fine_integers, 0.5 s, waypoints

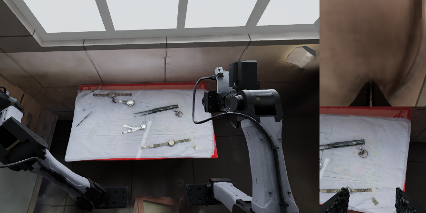R 295 -205 275, 49 17 -86, 8 -99 -15, 49. L 331 725 109, -2 87 -49, 2 -49 -87, 5. Camera 7 -25 821, 45 0 -89, -3 -100 -2
29506,-20462,27485,-28813,-593,-7594,4901,33093,72548,10949,-20850,-353,77,499

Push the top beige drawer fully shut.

29459,-20446,27493,-28802,-549,-7503,4970,34106,72915,11949,-20689,-280,-765,2966
